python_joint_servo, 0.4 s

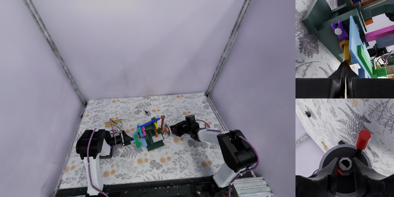R joints 11 97 43 10 -17 87, 381 -143 56, 61 43 -66, -66 -18 -73, 26. L joints -3 126 35 83 73 -59, 316 120 54, 24 -97 -4, -40 -14 90, 0. Camera -95 53 879, 70 -5 -72, -9 -100 -2
right.servo_j([0.188, 1.692, 0.749, 0.170, -0.305, 1.516])
right.gripper.move(0.026)
left.servo_j([-0.054, 2.194, 0.619, 1.456, 1.277, -1.023])
left.gripper.move(0.000)

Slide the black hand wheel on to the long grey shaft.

right.servo_j([0.218, 1.692, 0.749, 0.177, -0.288, 1.527])
right.gripper.move(0.021)
